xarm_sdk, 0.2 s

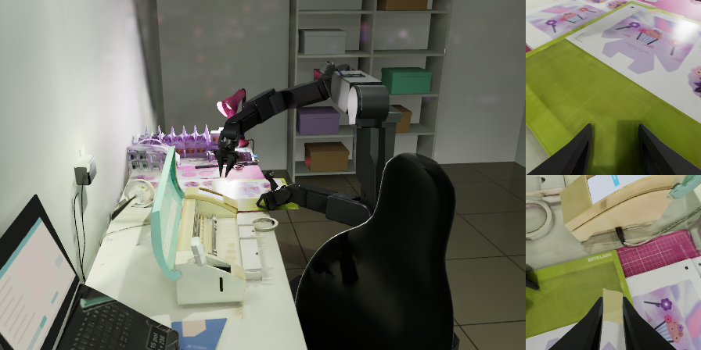R 481 -90 124, 19 63 -75, 97 -24 5, 19. L 329 -43 16, 59 -63 -50, -74 -68 -2, 45. Camera 502 1789 805, -9 -94 -34, -100 9 0
right.set_servo_cartesian([480.8, -90.1, 124.3, 176.3, -41.0, 78.6])
right.set_gripper_position(161)
left.set_servo_cartesian([328.6, -43.1, 15.8, -177.8, -60.0, -49.3])
left.set_gripper_position(385)

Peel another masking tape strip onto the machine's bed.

right.set_servo_cartesian([458.5, -49.2, 128.4, 178.1, -42.1, 78.4])
right.set_gripper_position(126)
left.set_servo_cartesian([325.8, -37.3, 5.1, -177.4, -58.2, -49.5])
